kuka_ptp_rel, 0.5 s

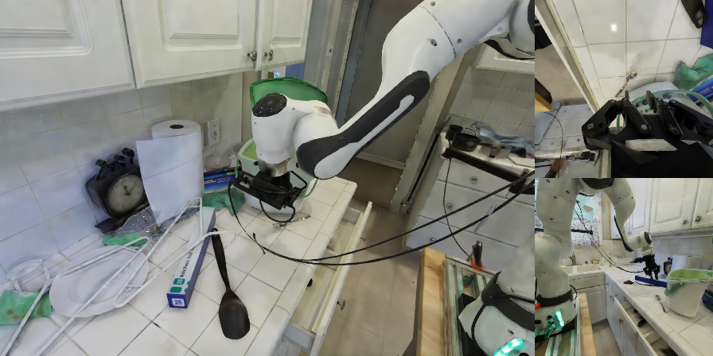R joints -26 19 32 -121 -45 128 133, 571 -21 140, 4 -38 -92, 100 -5 6, 41. Camera 313 559 586, 40 -77 -50, -86 -50 7

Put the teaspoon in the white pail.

PTP_REL {A1 2.55, A2 4.56, A3 -2.14, A4 2.83, A5 -1.21, A6 -1.90, A7 6.89}
GRIP(40.6)
